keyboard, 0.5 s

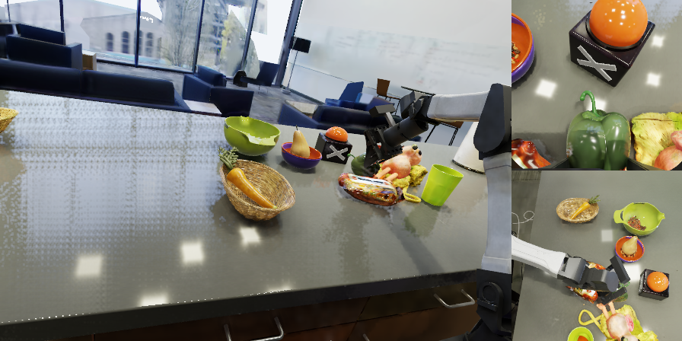R 447 277 859, -30 75 59, 81 -13 57, 61. Camera 344, 9 40 91, 98 -21 0

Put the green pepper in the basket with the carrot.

> d1 r52 s14 x10
